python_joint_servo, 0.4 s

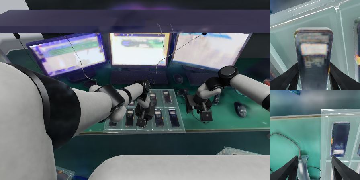R joints -27 46 -31 -89 -69 -70 -57, 466 -243 124, 0 0 -100, 1 100 0, 52. L joints -35 -10 -41 -35 -125 -61 -25, 492 3 20, 1 0 -100, 30 95 1, 45. Torso joints 709. Base. Camera 63 61 695, 70 0 -72, 0 -100 0
right.servo_j([-0.477, 0.806, -0.536, -1.555, -1.202, -1.213, -0.995])
right.gripper.move(0.052)
left.servo_j([-0.609, -0.172, -0.712, -0.618, -2.181, -1.066, -0.436])
left.gripper.move(0.045)
torso.move(0.709)
base.move(0.000, 0.000, 0.000)

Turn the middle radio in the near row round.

left.servo_j([-0.652, -0.102, -0.823, -0.698, -1.906, -1.059, -0.561])
left.gripper.move(0.000)
base.move(0.000, 0.000, 0.001)
